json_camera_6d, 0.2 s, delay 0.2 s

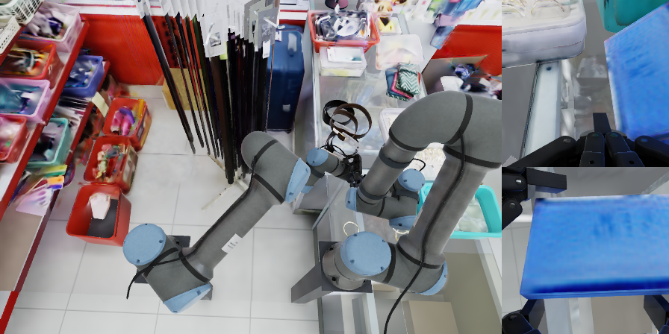R 523 145 1249, 1 34 94, 99 10 -5, 87. L 499 60 1317, 81 33 49, -12 90 -42, 0. Camera 1241, 0 -47 -88
{"right": {"position": [0.523, 0.145, 1.249], "rotation": [0.113, -0.935, 0.335, 0.993, 0.102, -0.052], "gripper": 0.087}, "left": {"position": [0.499, 0.060, 1.317], "rotation": [0.577, -0.280, -0.768, -0.118, 0.901, -0.417], "gripper": 0.000}}

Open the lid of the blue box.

{"right": {"position": [0.527, 0.119, 1.238], "rotation": [0.114, -0.935, 0.336, 0.993, 0.101, -0.056], "gripper": 0.087}, "left": {"position": [0.478, 0.047, 1.316], "rotation": [0.576, -0.280, -0.768, -0.118, 0.901, -0.417], "gripper": 0.000}}
